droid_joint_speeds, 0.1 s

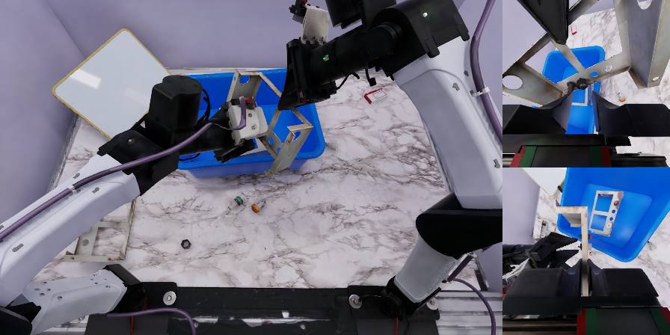R joints 32 109 133 -75 -16 16, 331 -34 315, 36 56 -75, 45 -81 -39, 11. L joints -34 75 61 -13 26 36, 305 38 237, 43 -81 -40, -89 -29 -37, 42. Camera -24 32 715, 47 0 -89, 1 -100 1

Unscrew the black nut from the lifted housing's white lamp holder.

[0.00, 0.00, 0.00, 0.00, 0.00, 0.00, 1.00, -0.10, -0.11, -0.23, 0.09, -0.10, 1.01, 0.54]
